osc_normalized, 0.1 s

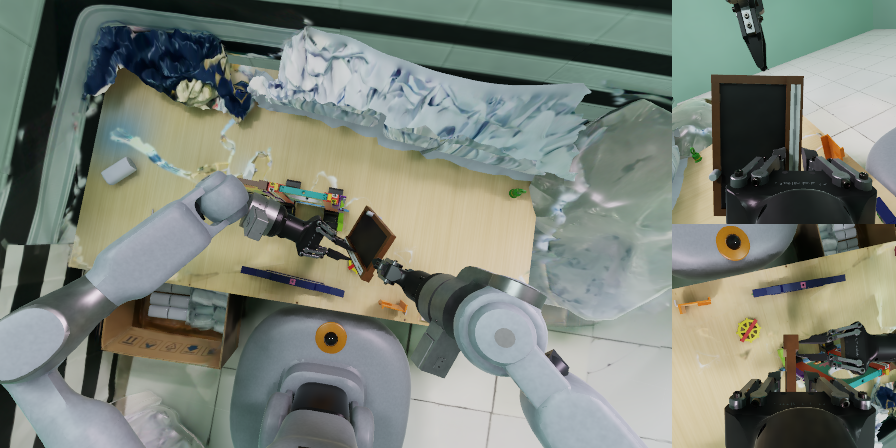R 449 -71 326, 15 35 -92, 26 89 38, 27. L 458 -12 226, -25 -89 -38, -89 36 -28, 20. Camera 473 15 987, 6 2 -100, 15 -99 -1

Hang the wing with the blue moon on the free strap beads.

[0.005, 0.008, -0.016, 0.000, 0.000, 0.000, 0.50, 0.000, 0.000, 0.000, 0.000, 0.000, 0.000, 1.00]
